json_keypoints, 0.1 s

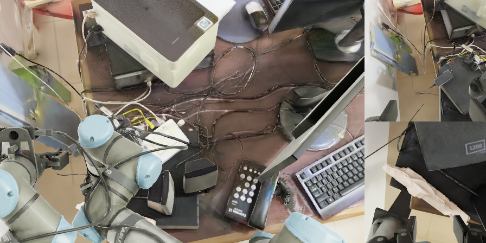R 302 125 243, -26 2 -96, 36 -93 -12, 49. L 370 261 444, 50 3 -87, 1 -100 -3, 87. Camera 82 -57 1462, 33 -1 -94, -4 -100 0
{"right": {"points": [334.1, 122.6, 358.9, 290.2, 156.6, 247.1, 314.8, 93.0, 239.1]}, "left": {"points": [310.8, 257.9, 548.5, 370.7, 207.5, 442.9, 369.9, 314.6, 445.8]}}

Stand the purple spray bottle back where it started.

{"right": {"points": [348.1, 121.1, 369.0, 312.6, 154.5, 254.1, 316.8, 86.2, 253.3]}}
